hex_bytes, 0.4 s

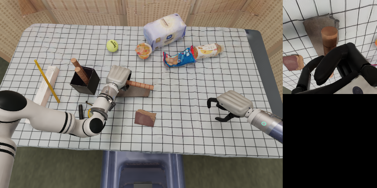R 301 619 157, -46 86 -21, -43 0 90, 44, tips -8 87 125, -20 125 145, -22 77 84, -37 81 73, -51 82 59. L -66 650 311, 39 92 8, 19 -17 97, 22, tips -4 93 120, 16 115 145, 16 79 82, 31 83 70, 47 86 60. Camera 739, -1 93 36, 100 1 0

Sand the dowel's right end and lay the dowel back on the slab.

80080080080080080080F8008008008008008008008008008008008008008008008F28A691C8A066855CFFF800800800800800800800800800800800800800800800
